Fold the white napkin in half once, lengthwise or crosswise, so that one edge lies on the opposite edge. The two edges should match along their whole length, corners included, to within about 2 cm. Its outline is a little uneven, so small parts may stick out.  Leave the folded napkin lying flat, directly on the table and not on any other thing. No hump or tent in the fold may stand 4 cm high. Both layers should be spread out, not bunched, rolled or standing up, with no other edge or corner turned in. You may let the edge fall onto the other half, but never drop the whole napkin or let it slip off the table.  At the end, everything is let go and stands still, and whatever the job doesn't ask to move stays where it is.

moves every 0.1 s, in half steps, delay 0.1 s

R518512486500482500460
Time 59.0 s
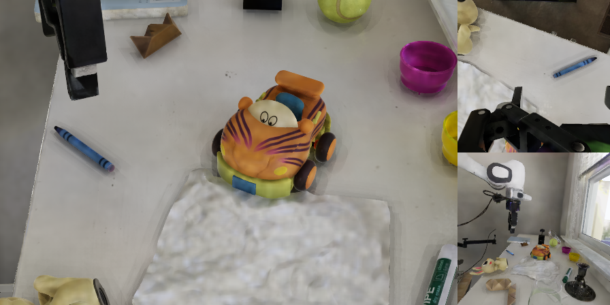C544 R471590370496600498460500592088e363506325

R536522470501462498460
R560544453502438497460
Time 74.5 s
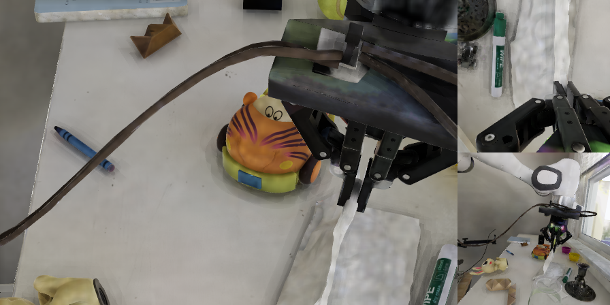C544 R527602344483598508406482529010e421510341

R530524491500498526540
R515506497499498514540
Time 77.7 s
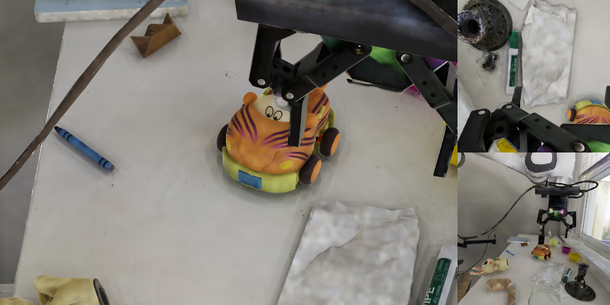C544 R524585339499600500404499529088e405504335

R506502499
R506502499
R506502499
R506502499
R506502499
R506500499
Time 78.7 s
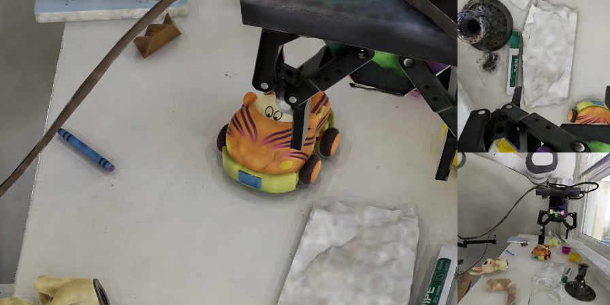C544 R525586338499600500404499529088e406504335

hold
hold
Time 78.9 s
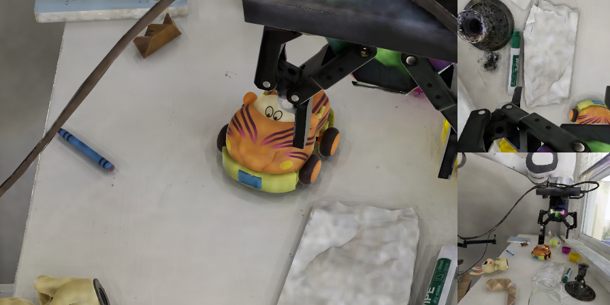C544 R525585338500600500404500529088e406504335

hold
hold
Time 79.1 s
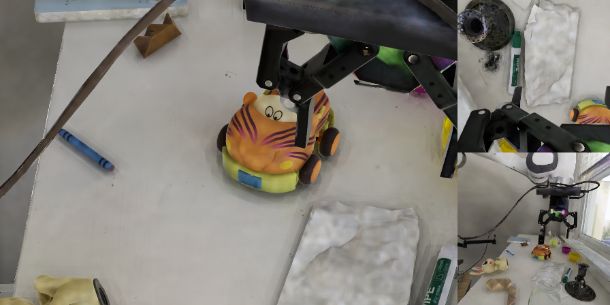C544 R525585338499600500404499529088e406504335

R496500499
R496500499
R497500500
R496500502
R496500502
R496500502
R496500502
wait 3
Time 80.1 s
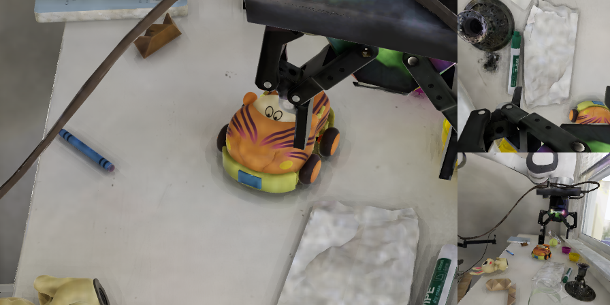C544 R525585338499600500404499529088e406504335

hold
hold
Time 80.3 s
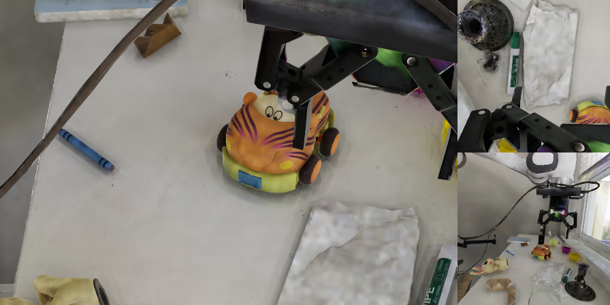C544 R525585338499600500404499529088e406504335

done
